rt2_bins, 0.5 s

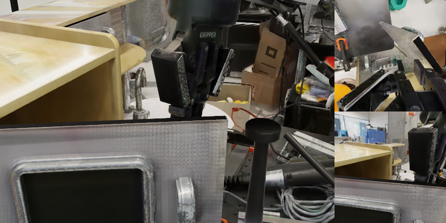R 270 264 409, 2 22 -97, 7 97 22, 22. Camera 90 635 626, 43 -79 -44, -88 -48 0

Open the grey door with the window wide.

0 120 138 128 132 129 128 191
